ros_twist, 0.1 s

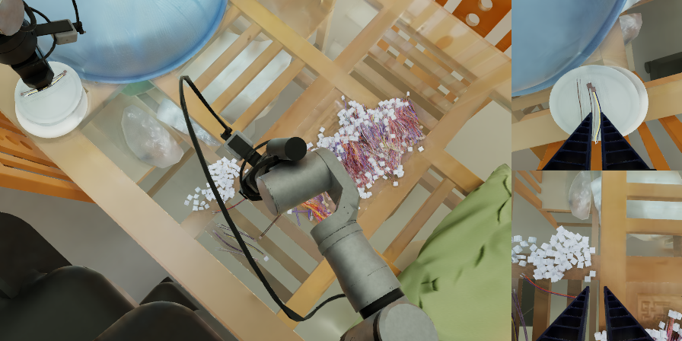R 364 147 51, 2 43 -90, 100 3 3, 21. L 206 602 90, 1 0 -100, -28 -96 0, 12. Camera 200 -2 996, 17 15 -97, 67 -74 0

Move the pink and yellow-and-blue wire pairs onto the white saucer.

right_twist: {linear: {x: -0.017, y: 0.016, z: -0.021}, angular: {x: 0.02, y: 0.04, z: -0.02}}
right_gripper: {position: 0.022}
left_twist: {linear: {x: -0.020, y: 0.015, z: -0.001}, angular: {x: 0.01, y: 0.02, z: 0.02}}
left_gripper: {position: 0.000}
